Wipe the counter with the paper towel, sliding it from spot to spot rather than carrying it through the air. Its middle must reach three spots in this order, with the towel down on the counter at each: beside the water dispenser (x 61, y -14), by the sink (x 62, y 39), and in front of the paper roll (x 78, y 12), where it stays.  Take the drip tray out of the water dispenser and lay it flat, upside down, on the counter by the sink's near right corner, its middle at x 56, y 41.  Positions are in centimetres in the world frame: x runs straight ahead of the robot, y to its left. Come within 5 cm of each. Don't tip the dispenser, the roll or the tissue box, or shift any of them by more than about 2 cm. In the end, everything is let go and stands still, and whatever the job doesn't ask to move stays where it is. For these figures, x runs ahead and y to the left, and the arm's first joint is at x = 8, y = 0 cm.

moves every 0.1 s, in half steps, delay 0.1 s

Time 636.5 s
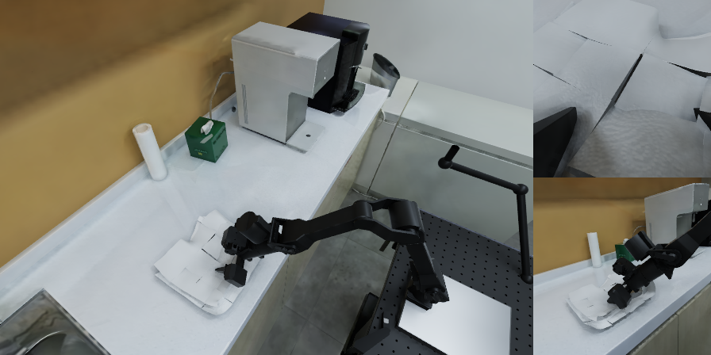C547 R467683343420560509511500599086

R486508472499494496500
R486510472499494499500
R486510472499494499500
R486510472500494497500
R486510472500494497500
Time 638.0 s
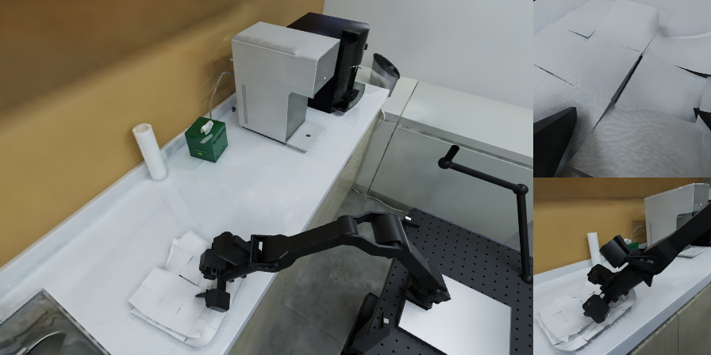C547 R455683325420560498497500600086

R489512474500494497500
R487510473499494499500
R486512472500494497500
R486512472500494497500
R486510472500494497500
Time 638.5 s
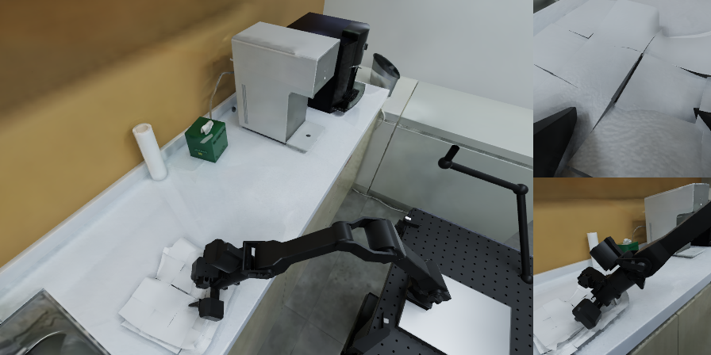C547 R451683319420560494492500600086

R486510472500494497500
R487510473500494497500
R490512476500494497500
R497514497499498496500
R501512518499504499500
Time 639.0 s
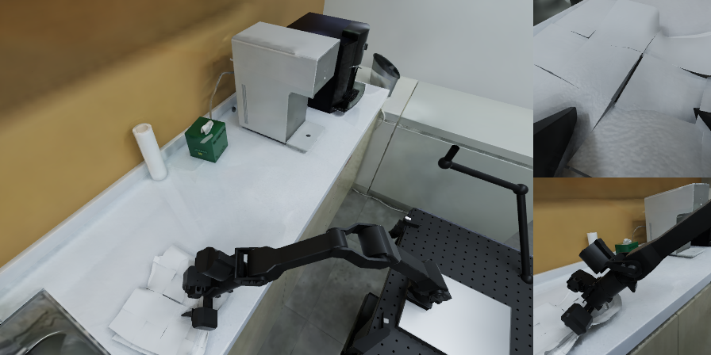C547 R447683314421560491488500599086

R503510528
R504512533500506497500
R505512534499506496500
R504510533500506497500
R504512535500508497500
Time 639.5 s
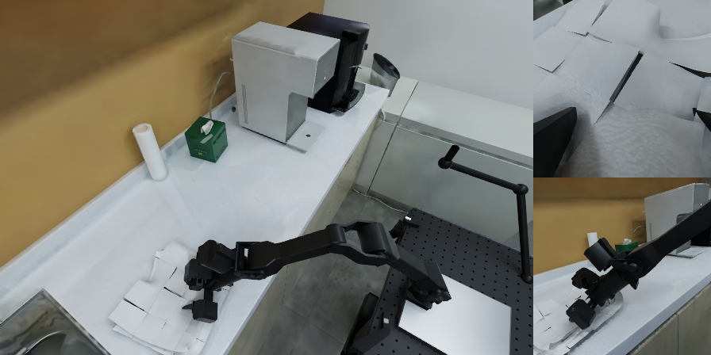C547 R447683319420560492490501600086

R504512533500508497500
R504510524
R504512524500504497500
R504512530500506497500
R504510535500506497500
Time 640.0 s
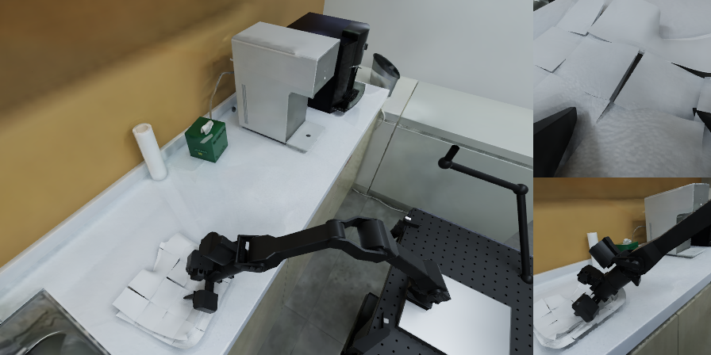C547 R447683325420560495494501600086

R503510534500506497500
R504512533500506497500
R504512533500506497500
R504514533499506496500
R504512533500506497500
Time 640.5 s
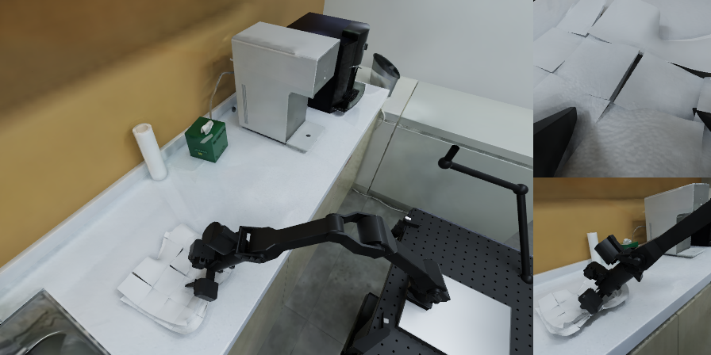C547 R447683333420560499499501600086

R505512525500506497500
R504512524500506497500
R503512528500506497500
R504512533500506497500
R504512535500508497500
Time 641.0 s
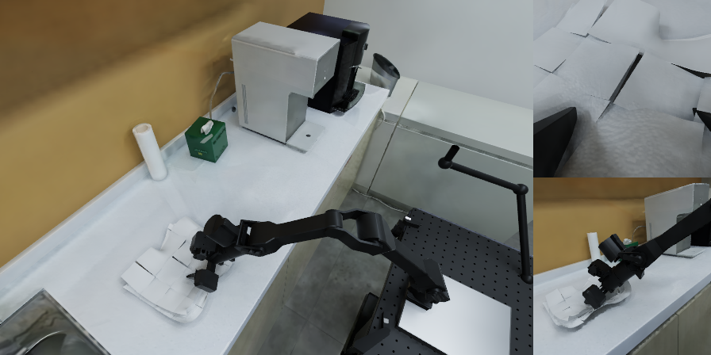C547 R447683339420559503504501600086

R504512533499506496500
R504512533499506496500
R505512534500506497500
R504512530500506497500
R504512524499506499500
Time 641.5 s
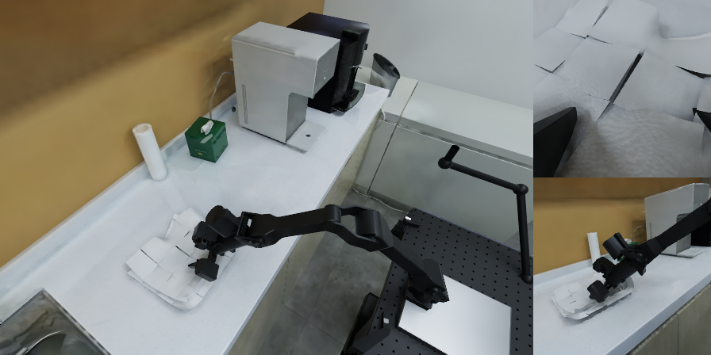C547 R447683347420560506508501600086

R504512524499506499500
R504514530500506497500
R504510535500506497500
R504512533499506496500
R504512533500506497500
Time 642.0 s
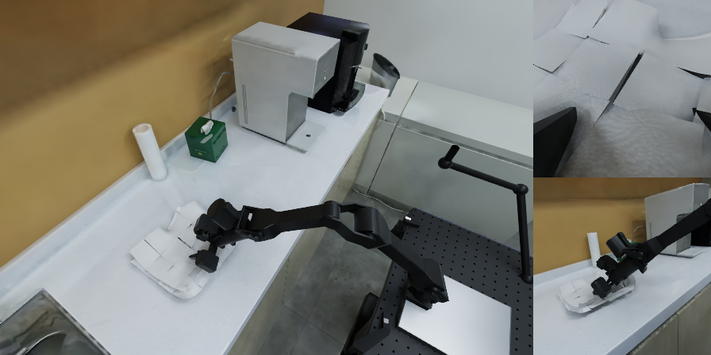C547 R447683354420559510512501599086

R503512531500506497500
R504512533500508497500
R505512534500508497500
R504510524
R504512524497504497500
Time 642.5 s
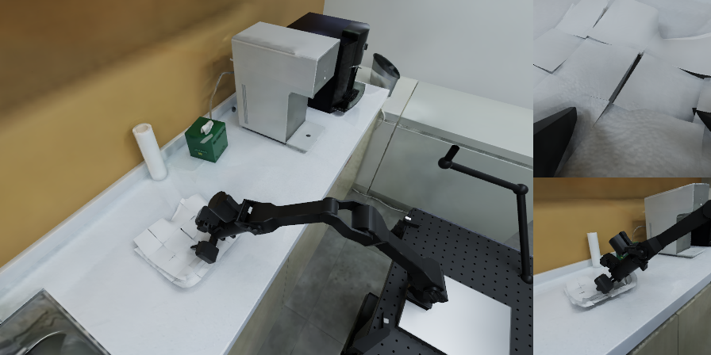C547 R447683360421559514517500599086

R505514528497506497500
R504512533500506497500
R504512533500506497500
R504512533500506497500
R504510535499508499500
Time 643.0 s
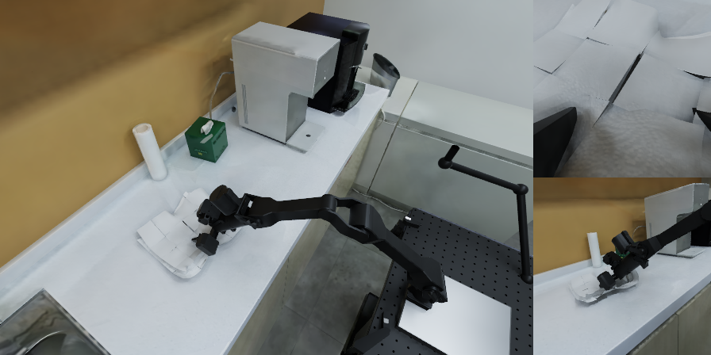C547 R447683368421559517521500598086

R504510533499508499500
R504510533500506497500
R504510524
R504512524500506497500
R504514527497506497500
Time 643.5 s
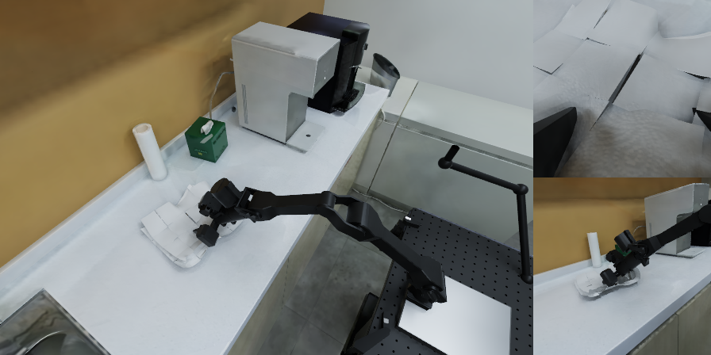C547 R447683374422559520525500597086

R504512533497506497500
R505510534499506499500
R505512534500508497500
R504512533500506497500
R505512534499506499500
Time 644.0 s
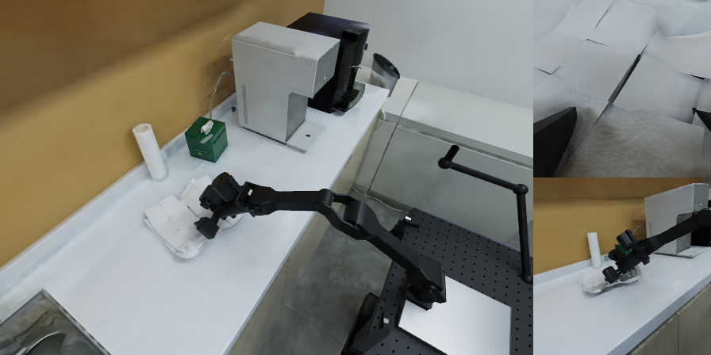C547 R447683382423559524530500595086

R504512533499506499500
R504512524499506496500
R503500511
R503488503499502499500
R504482501
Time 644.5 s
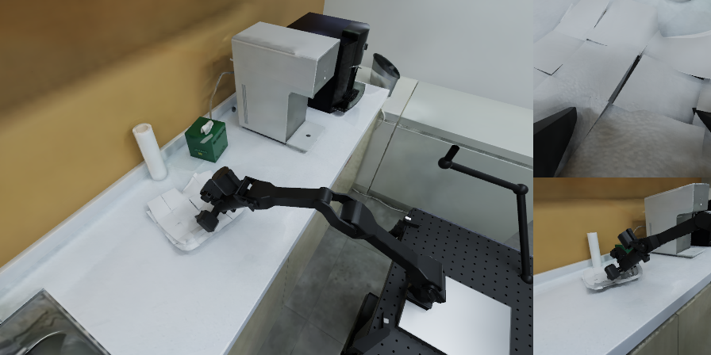C547 R448683387424560526533500594086

R504482501
R503474500500500500500
R500472500
R499470499501500501500
R500480500
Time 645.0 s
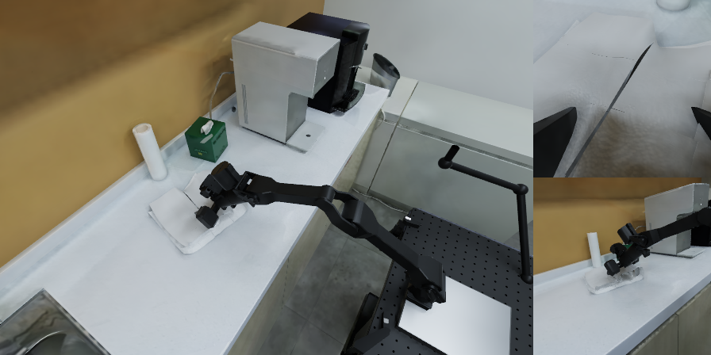C547 R448677387425560526534501594086

R509484497500500503482
R518484493500500503482
R521480493500502503493
R521480493500502503508
R521478493
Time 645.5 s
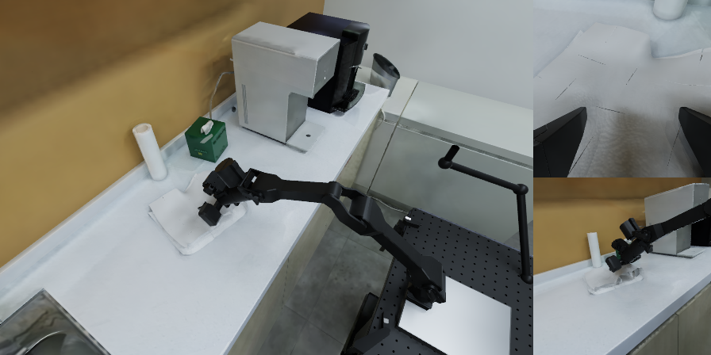C547 R451673386424559527534501594070

R521480493503502503500
R521478493
R520480492
R511486494
R504492499
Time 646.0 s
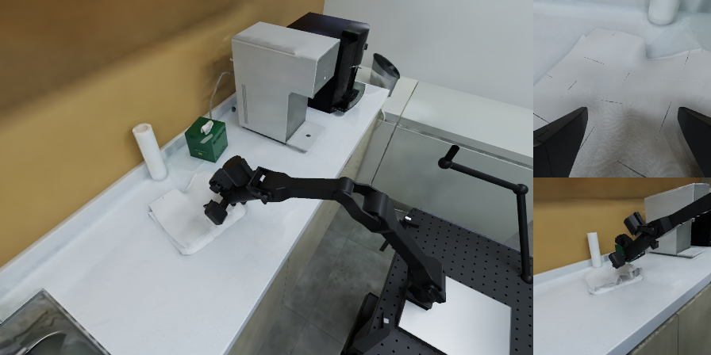C547 R456668385423557529535500594069

hold
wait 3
R508502517500502500500
R536500562503506500500
R578504622506514497500
R622502669510520496500
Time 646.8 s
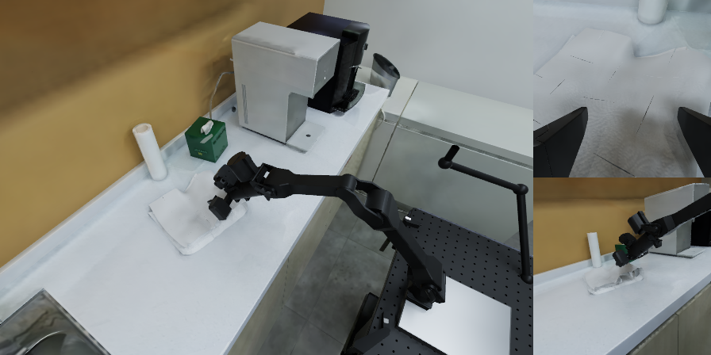C547 R461668392424557531538500592069

R659504692511522494500
R691506694513524493500
R715508681511526492500
R725506654511526492500
R718506622511524492500
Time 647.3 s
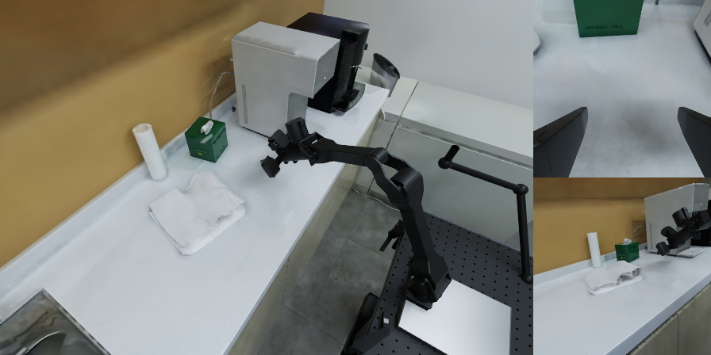C547 R506669439436557552556489582069

R692504589509520492500
R651502559507516493500
R592502530504508496500
R535500510
R504498501
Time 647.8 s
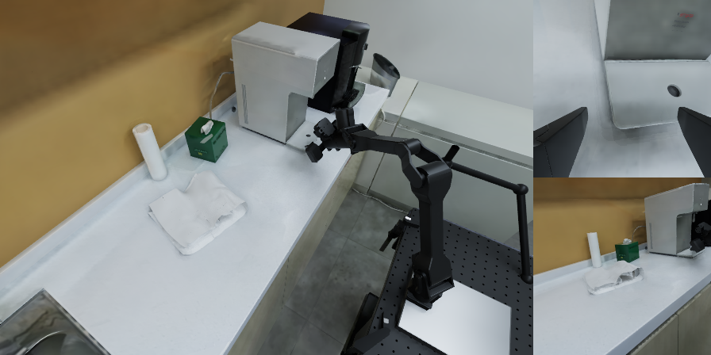C547 R544670456447557563566482573069

R496498499
hold
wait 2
R493506507
R489516514
R484518518
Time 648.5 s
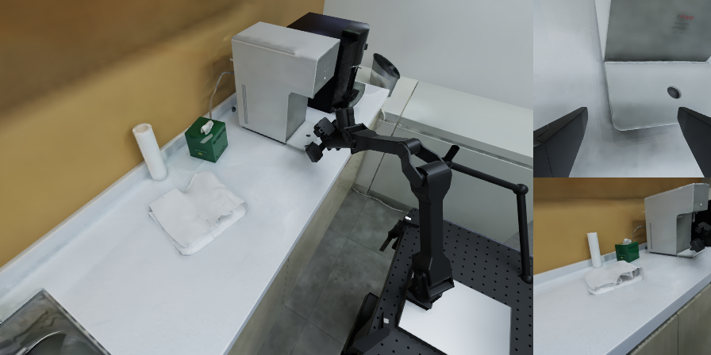C547 R543670457446556563566481573069

R484520518
R484518518
R483520517
R483520517
R484522518
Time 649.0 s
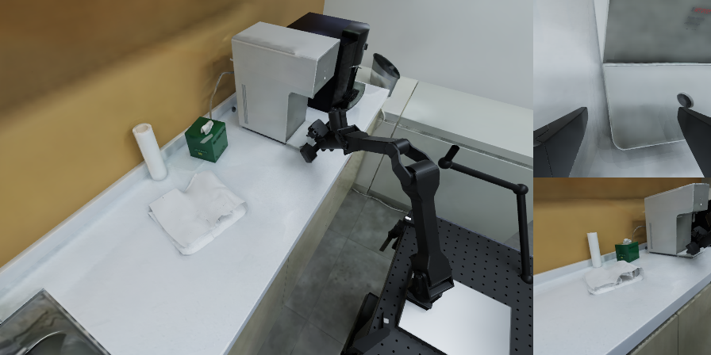C547 R539675461446556563566481573069

R487514513
R489514511
R486518514
R491512511
R499508513
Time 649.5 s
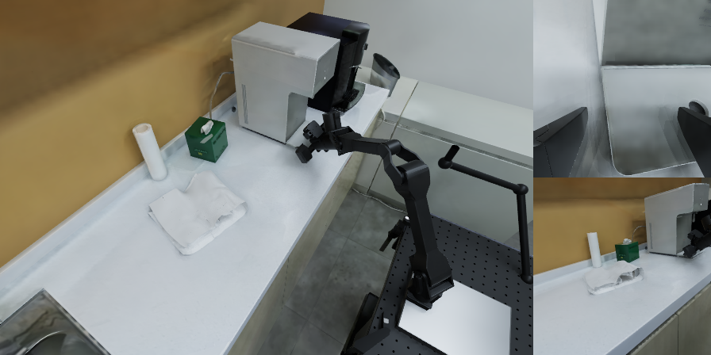C547 R535679464446556563565481573069

R504506516
R511504517
R514504514
R515500513
R517502511
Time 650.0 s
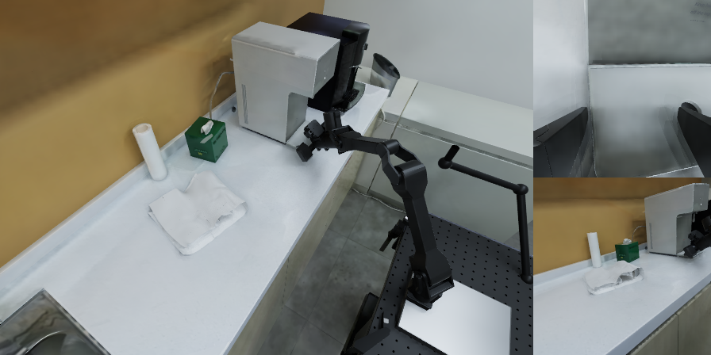C547 R537680467446556563566482573069

R521502504
R527502502
R533502502
R535502504
R531500506
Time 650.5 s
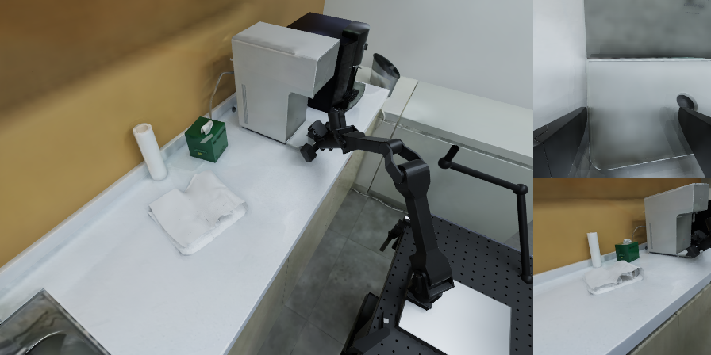C547 R540680467444556560564483575070

R531502506
R527502504
R528498506
R525500506
R517488506497508506516
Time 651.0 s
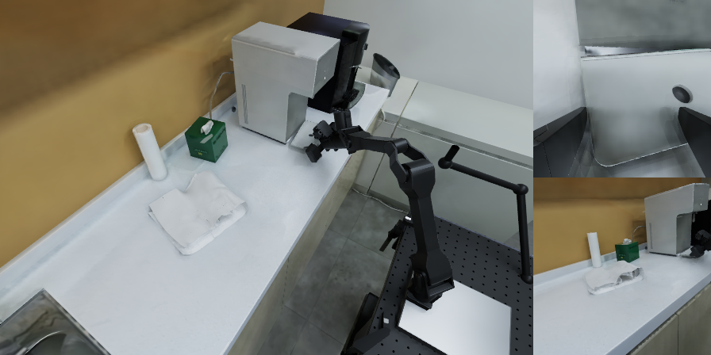C547 R545680466444557560564484575070

R511474506493512510516
R506468506491512511506
R497468500491508511500
R499480499491506508500
R500490500496504504500
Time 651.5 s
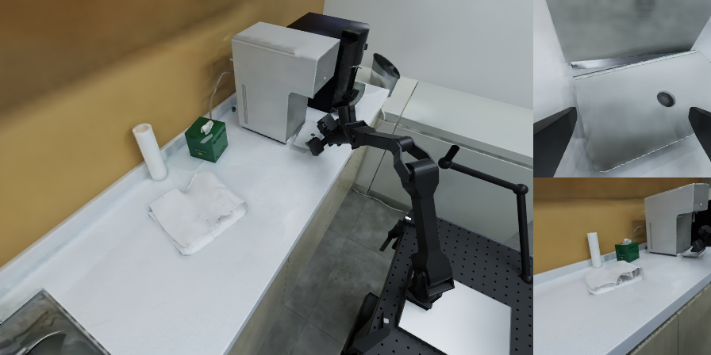C547 R547675468446556562571492569086

hold
hold
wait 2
R497500511500500503486
R496504524499502504486
R496506530
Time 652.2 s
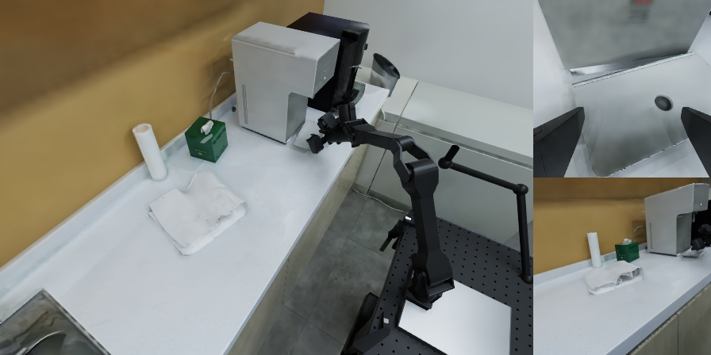C547 R547674469446556563573494568072

R497508528496504504500
R497506528496504504500
R494508528497502506500
R497504531499502504500
R497506528497504506500
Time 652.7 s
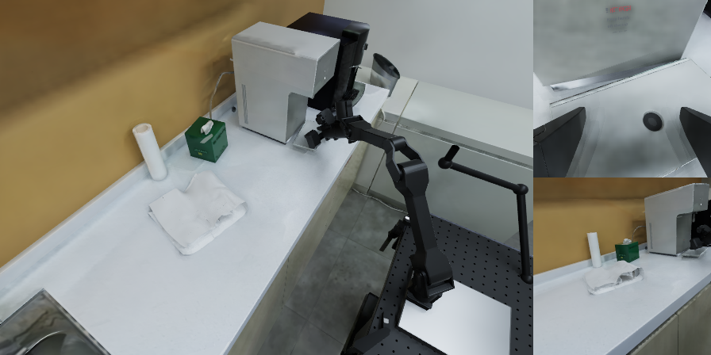C547 R546675476445555563575498566072

R500504520
R498508518
R496514521499502501500
R498514518
R499522507
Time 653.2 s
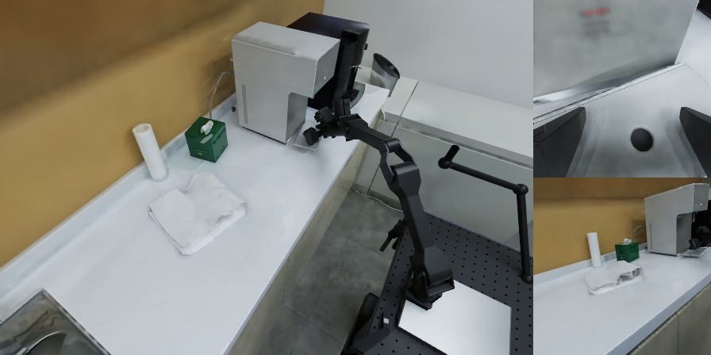C547 R545677482445555563576501565072

R500526503
R500534500
R500520500
R503516494
R506514489
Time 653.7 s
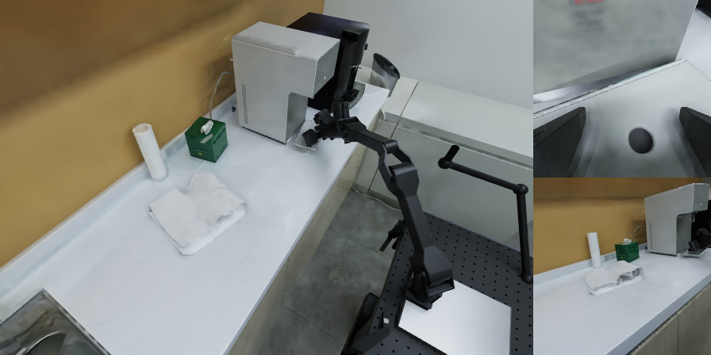C547 R545680483445553565576500565072

R513516482496506501500
R517518475494512500500
R517518472496514499500
R519516473497514500500
R519516473497514500500
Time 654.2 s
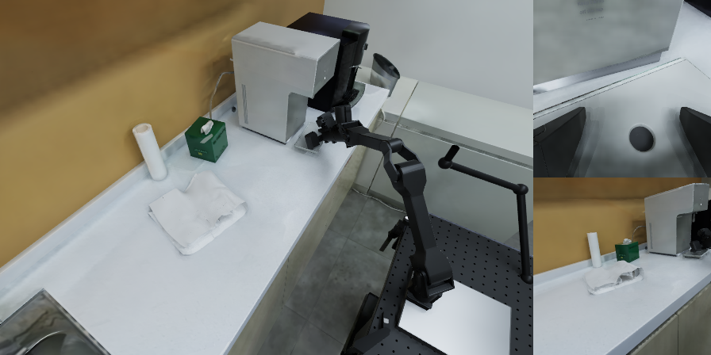C547 R548679479449553568581500559072

R517516472496514499500
R520516475496516499500
R520514475497516500500
R520518472496516499500
R517516472496514499500
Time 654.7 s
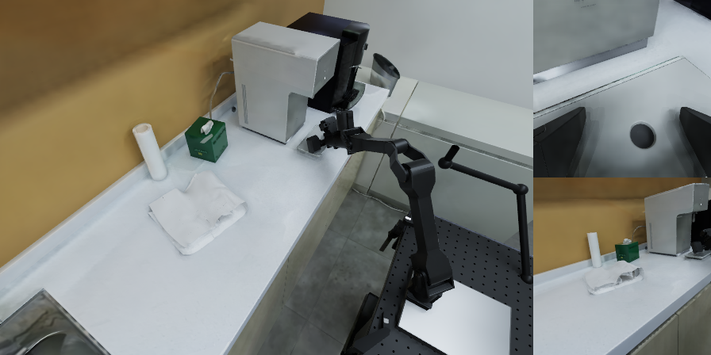C547 R552679473458553574587500549072

R517514472497514500500
R519514473497514500500
R519514473497514500500
R519514473496514499500
R519516470496514499500
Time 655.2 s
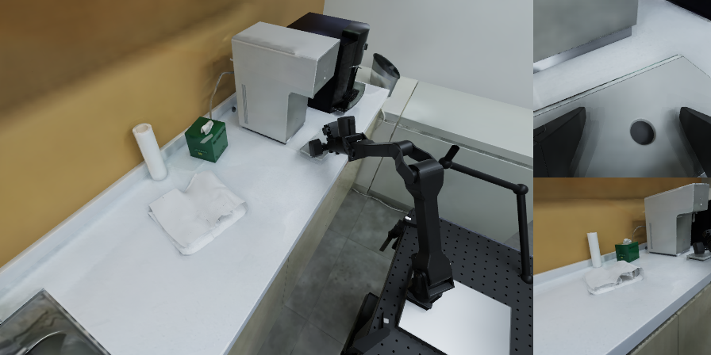C547 R556679467468552579592500538072

R519514470497514500500
R519516470497516500500
R519514473497516500500
R519514473494514500500
R517516472494514500500
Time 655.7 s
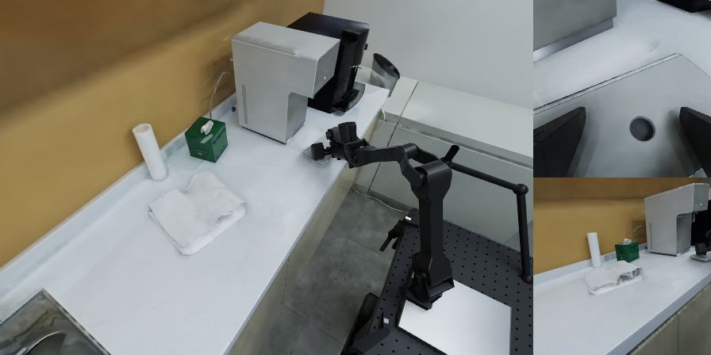C547 R561679461478552582597500526072

R519514470496514499500
R519514470497514497500
R520516472497514500500
R519514473497514500500
R520512472497516500500
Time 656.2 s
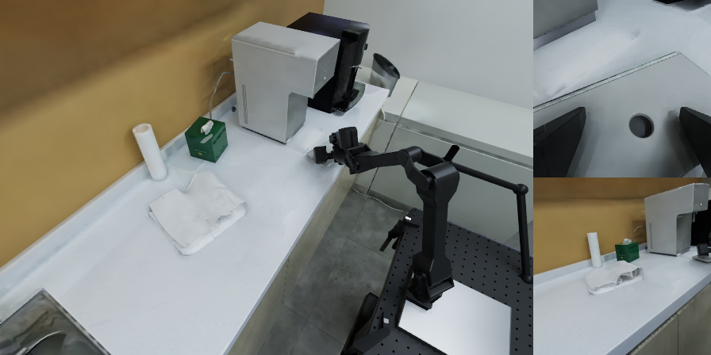C547 R565679455488552584599500515072

R519516470496516499500
R520516472496514499500
R520512472497514500500
R519514473497512500500
R511502483496508499500
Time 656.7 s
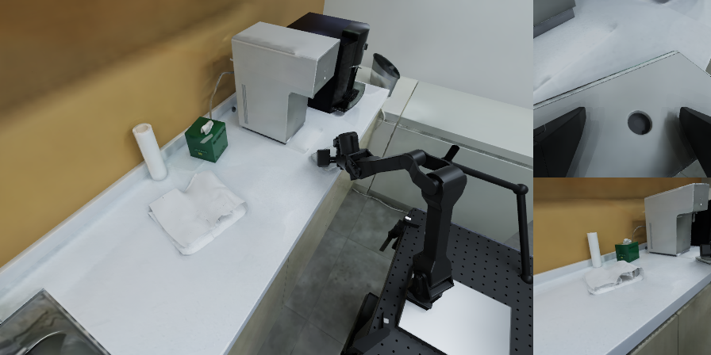C547 R569679449499552585600500502072

R504488493
R500478497
R500474500
R500480500
R504484493501502510500
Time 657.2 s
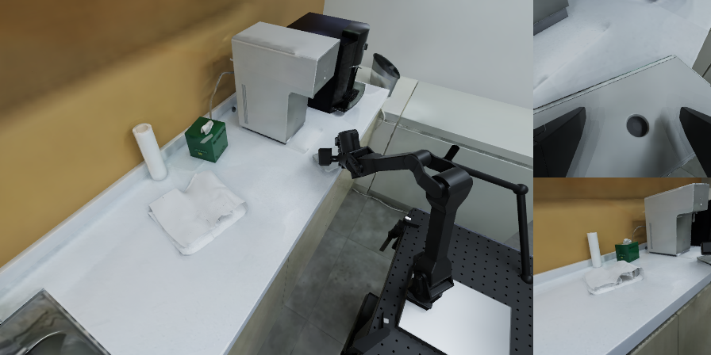C547 R570676447501555584600498500072

R510484485503502517500
R511480480503502523500
R510482485503502520500
R513490482503502525500
R517496480503502531500
